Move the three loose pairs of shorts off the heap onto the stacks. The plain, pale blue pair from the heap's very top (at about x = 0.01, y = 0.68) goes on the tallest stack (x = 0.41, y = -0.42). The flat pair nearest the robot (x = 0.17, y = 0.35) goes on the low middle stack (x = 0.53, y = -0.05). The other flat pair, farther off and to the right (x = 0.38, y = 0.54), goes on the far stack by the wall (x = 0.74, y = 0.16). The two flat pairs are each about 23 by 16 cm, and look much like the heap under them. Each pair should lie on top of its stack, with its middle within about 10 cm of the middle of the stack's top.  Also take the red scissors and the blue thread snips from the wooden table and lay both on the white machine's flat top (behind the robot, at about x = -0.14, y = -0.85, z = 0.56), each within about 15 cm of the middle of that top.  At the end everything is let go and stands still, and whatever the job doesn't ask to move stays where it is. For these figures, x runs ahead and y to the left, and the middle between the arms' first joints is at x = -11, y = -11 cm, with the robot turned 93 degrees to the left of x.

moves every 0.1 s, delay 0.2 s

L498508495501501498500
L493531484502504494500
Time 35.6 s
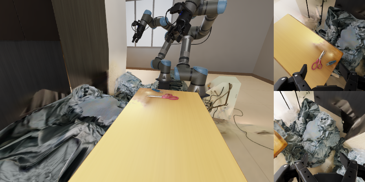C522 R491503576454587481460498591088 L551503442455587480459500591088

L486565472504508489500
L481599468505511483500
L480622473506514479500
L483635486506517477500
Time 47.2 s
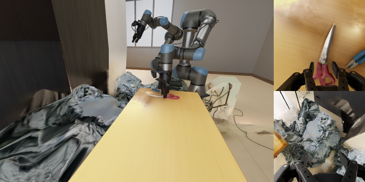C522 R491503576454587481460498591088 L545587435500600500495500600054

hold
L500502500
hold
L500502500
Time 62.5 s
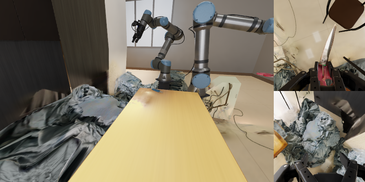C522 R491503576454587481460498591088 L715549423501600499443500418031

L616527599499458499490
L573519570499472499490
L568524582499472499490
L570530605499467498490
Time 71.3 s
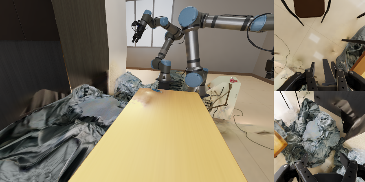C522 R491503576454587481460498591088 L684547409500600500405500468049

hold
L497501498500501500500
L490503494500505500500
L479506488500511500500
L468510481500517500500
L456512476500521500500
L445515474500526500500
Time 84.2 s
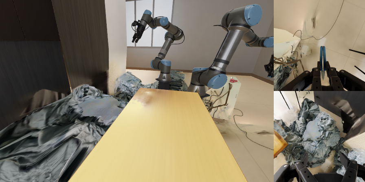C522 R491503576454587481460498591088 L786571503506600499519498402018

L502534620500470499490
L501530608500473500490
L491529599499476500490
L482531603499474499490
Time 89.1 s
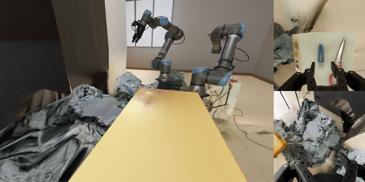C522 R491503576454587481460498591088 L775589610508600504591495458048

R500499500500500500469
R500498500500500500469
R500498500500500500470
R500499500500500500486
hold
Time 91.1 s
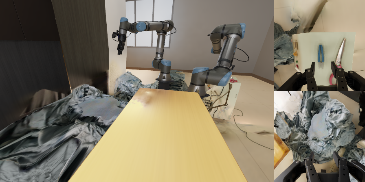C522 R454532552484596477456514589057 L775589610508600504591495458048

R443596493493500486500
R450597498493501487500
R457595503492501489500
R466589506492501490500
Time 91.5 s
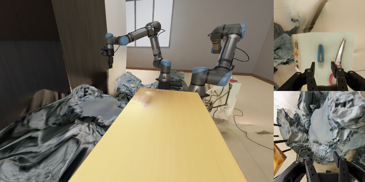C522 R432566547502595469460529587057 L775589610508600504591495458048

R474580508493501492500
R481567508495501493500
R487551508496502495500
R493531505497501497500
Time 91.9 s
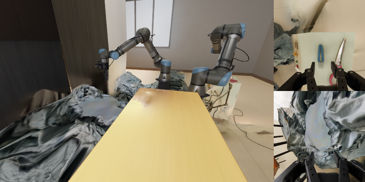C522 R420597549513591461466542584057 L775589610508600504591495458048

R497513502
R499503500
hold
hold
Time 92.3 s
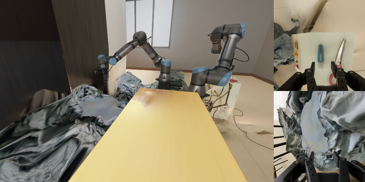C522 R417608550516589458468545583057 L775589610508600504591495458048

hold
R501510496498500499500
R503534485492500496500
R508562473484500493500
R512577467479500492500
R515572471479500493500
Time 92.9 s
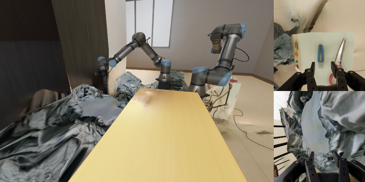C522 R418615547519586452470551580057 L775589610508600504591495458048

R513550481485500495500
R507524491493500497500
R501506497
R499500500
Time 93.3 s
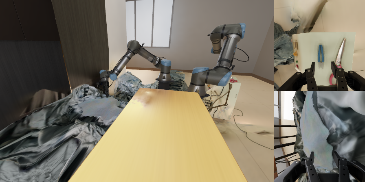C522 R423638538525571434475570566057 L775589610508600504591495458048

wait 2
R500501500
R500502500
R500503500
R500503500
R500503500
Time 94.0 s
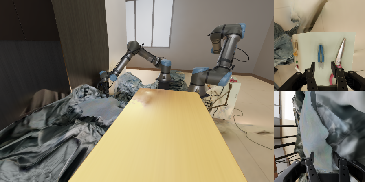C522 R423639538526571434475571566057 L775589610508600504591495458048

R500503500
hold
hold
hold
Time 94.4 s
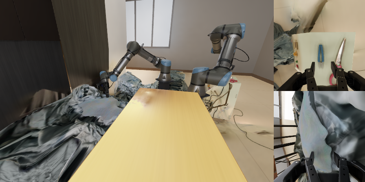C522 R423640538526571434475571566057 L775589610508600504591495458048

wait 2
R500500500500500501460
R500500500500500501460
R500500500500500500460
R500499499500500499460
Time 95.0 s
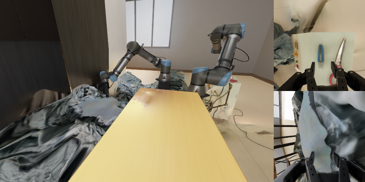C522 R423640538525571434475571566049 L775589610508600504591495458048

R500499499500500499469
R501500500500500500476
R501502501501500500483
R503500502501500500486
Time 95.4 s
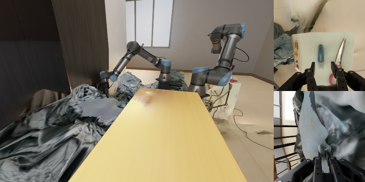C522 R422640537525570434475571566015 L775589610508600504591495458048

R502501502501500500488
R502500501500500500488
R501501501500500500488
hold
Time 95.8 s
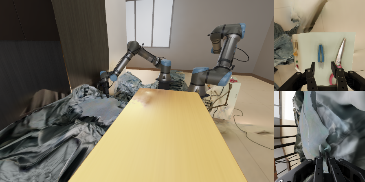C522 R423639537525571434475571566012 L775589610508600504591495458048

hold
hold
hold
R501498501
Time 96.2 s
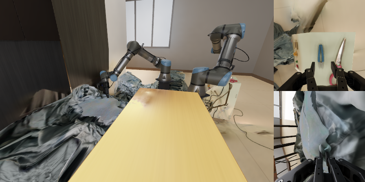C522 R423639537525571434474571566011 L775589610508600504591495458048

R501496501
R501491501
R500487501
R500481500
R500479500
R500484500
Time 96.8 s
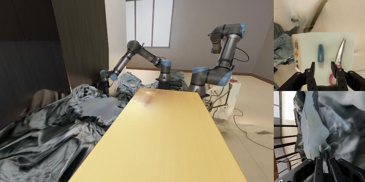C522 R423637538525571434475571566011 L775589610508600504591495458048

R499492500
R499498500
R499498500
hold
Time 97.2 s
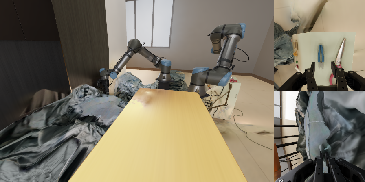C522 R423632538525571434475571566010 L775589610508600504591495458048

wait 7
R502476501
R505453502
R507435503
R507436503
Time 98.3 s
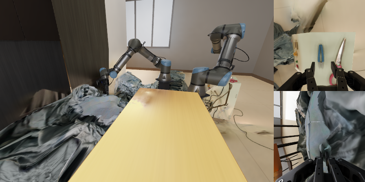C522 R423627538525571434475571566010 L775589610508600504591495458048

R509436504
R511437505
R515439508
R518440510
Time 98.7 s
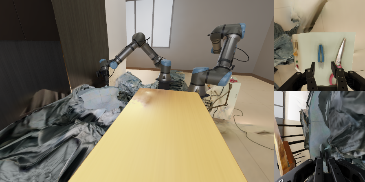C522 R426604539525571434475571566010 L775589610508600504591495458048

R523442514
R526443515500501500490
R530446518500502500490
R532448519500503499490
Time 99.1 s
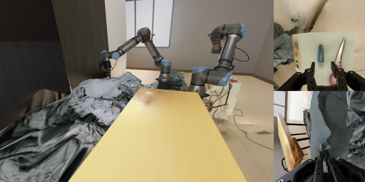C522 R433581543525571434475571566010 L775589610508600504591495458048

R536452522
R537453523500503500490
R539455524
R539455525500503500490
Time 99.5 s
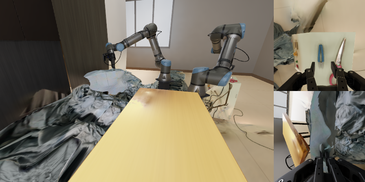C522 R445562550523571433477571567010 L775589610508600504591495458048

R540456525
R540456525500502500490
R540456524500502500490
R540456525
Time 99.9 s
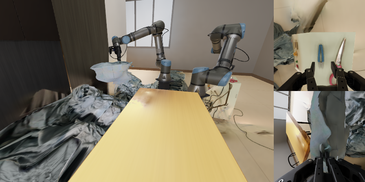C522 R457547558521571432479571567010 L775589610508600504591495458048

R525473516
R510490506
R499502499
hold
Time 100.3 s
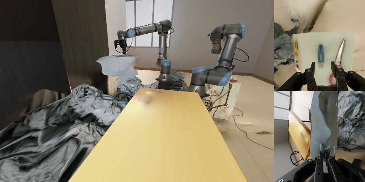C522 R471532567520571432480571568010 L775589610508600504591495458048

hold
hold
R499501503500501500490
R498501512500504500490
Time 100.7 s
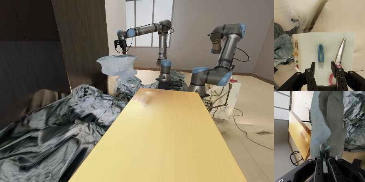C522 R471532567520571432480571568010 L775589610508600504591495458048

R495501525500507500490
R494500539500511500490
R493499552500514500490
R496499565500517500490
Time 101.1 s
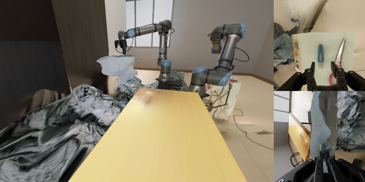C522 R469533572516571431484571569010 L775589610508600504591495458048

R499499576500520500490
R504500586500523500490
R510500593500525500490
R519500598500527500490
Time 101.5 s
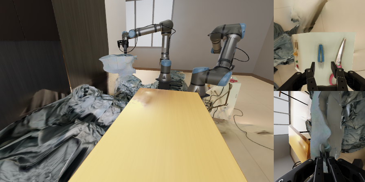C522 R468532596500571429500571571010 L775589610508600504591495458048

R529500602500528500490
R539500604500530500490
R549500603500531500490
R560501600500532500490
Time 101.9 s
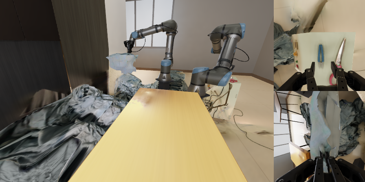C522 R475533632477571434524570567010 L775589610508600504591495458048

R571501595500532500490
R579500588500533501491
R587500578500533501491
R592500568500532500491
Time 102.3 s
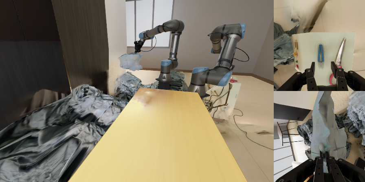C522 R494533665455571446546570555009 L775589610508600504591495458048

R596501558500531500491
R598501548500531500491
R597502537500530500491
R594501526500528500491
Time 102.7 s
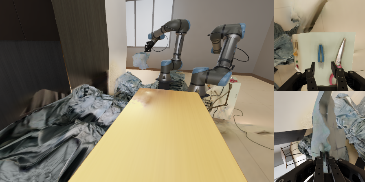C522 R532533693436571471565570529009 L775589610508600504591495458048

R589501517500526500491
R584501510500524500491
R575500504500522500491
R566501499500520500491
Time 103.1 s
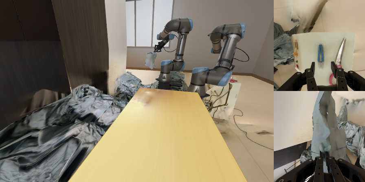C522 R565534703430571495571570504009 L775589610508600504591495458048

R555501496500517500491
R544501495500513500491
R532500496500509501491
R519500497500506501491
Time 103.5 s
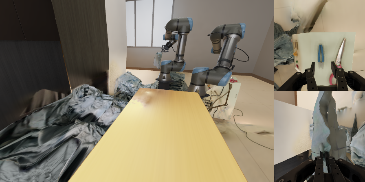C522 R589534703431571512570570487009 L775589610508600504591495458048

R508500498
hold
hold
hold
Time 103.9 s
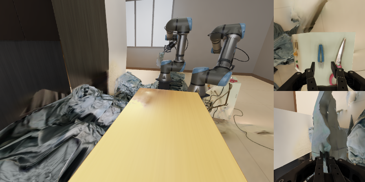C522 R595535702431571517568571482009 L775589610508600504591495458048

hold
hold
hold
hold
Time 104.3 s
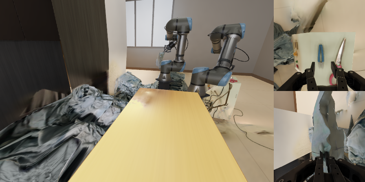C522 R596534702431571517568571482009 L775589610508600504591495458048

R508506500
R528522500500503499491
R557546496500506498491
R582568486500508498491
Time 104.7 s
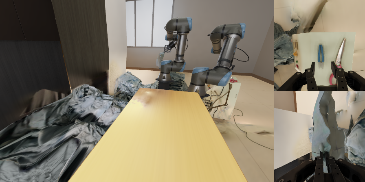C522 R596535702431571517568571482009 L775589610508600504591495458048

R596582472499509499491
R597587456499510500491
R588585443500510500491
R572576438501509501491
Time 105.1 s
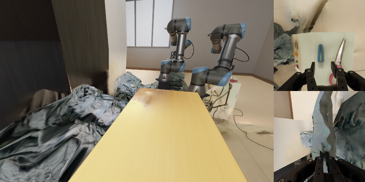C522 R626560695435572524567570475009 L775589610508600504591495458048

R552561445500507501491
R530540462500505501491
R512519482
R503505495
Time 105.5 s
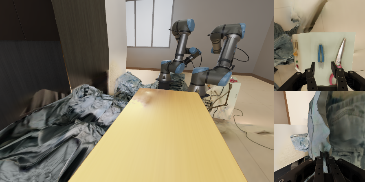C522 R651585675437571532564570468009 L775589610508600504591495458048

hold
hold
hold
hold
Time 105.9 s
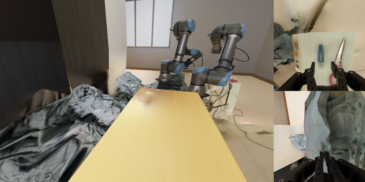C522 R653588672437571533563571468009 L775589610508600504591495458048

R500500500500500500531
R500500500500500500531
R500499500500500500531
R500499500500500500520
R505475497500500500508
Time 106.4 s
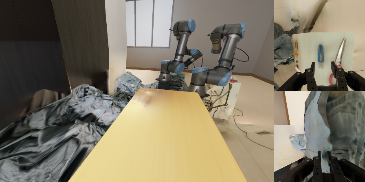C522 R653588672437571533563571468025 L775589610508600504591495458048

R511452494
R516434492
R516436492
R510459495
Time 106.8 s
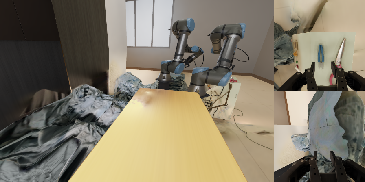C522 R655577671437571532563571468040 L775589610508600504591495458048

R504483498
R500500499
hold
hold
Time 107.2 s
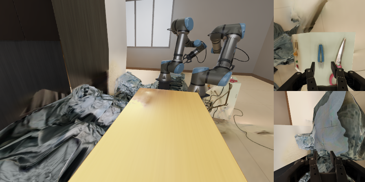C522 R658564669437571533563571468040 L775589610508600504591495458048

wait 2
R498500502499499500500
R492501507499496499500
R482502516498493498500
R472504524498489497500
R462505530497486496500
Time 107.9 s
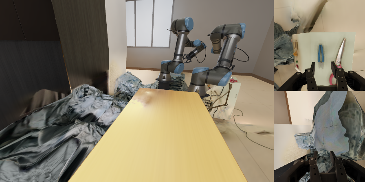C522 R657564671437571530564570469040 L775589610508600504591495458048

R454506534496483495500
R445507536496481493500
R437507537497479492500
R429507535498477491500
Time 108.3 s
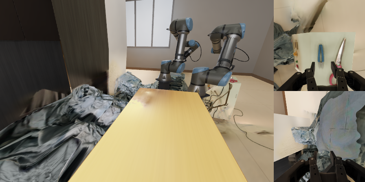C522 R643566682437576516573565479040 L775589610508600504591495458048

R423507533498476491500
R417507528499475490500
R414507523500475490500
R411506517501475490500
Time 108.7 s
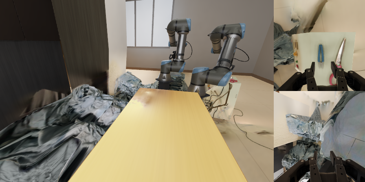C522 R617569695444583496583556500040 L775589610508600504591495458048

R411506511502476490500
R411505504504476490500
R414504497505477491500
R417503492506478492500
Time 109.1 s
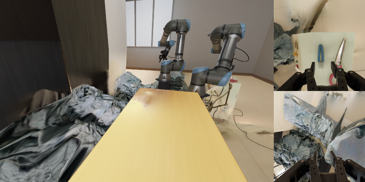C522 R585571701459589482585545527040 L775589610508600504591495458048

R423503488506480494500
R430503484506482495500
R439502482505484496500
R448501482505486496500
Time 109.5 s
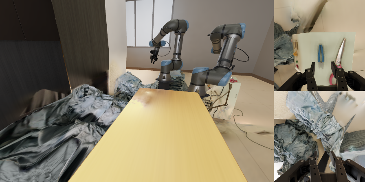C522 R555572698473594479578534553040 L775589610508600504591495458048

R458500484504489497500
R469500487503492498500
R481500492502495499500
R492501496
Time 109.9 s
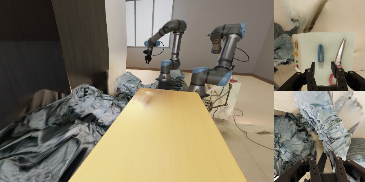C522 R537572692481596481569527567040 L775589610508600504591495458048

R498501499
hold
hold
hold
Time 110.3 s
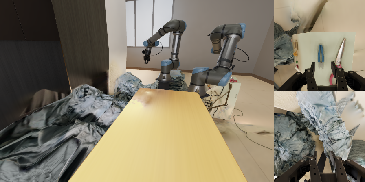C522 R533572690482597482567525570040 L775589610508600504591495458048

R498502499
R491507498501498500500
R480514496501495501500
R468523493502491501500
R459530488503489501500
R451536482505486501500
R445541475505485502500
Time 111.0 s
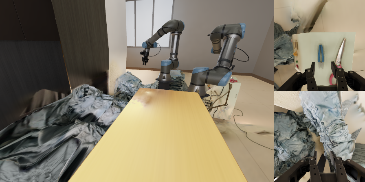C522 R525578689482597482562525575040 L775589610508600504591495458048

R440545467505482502500
R439548458505481503500
R440550448506479503500
R443551439506479504500
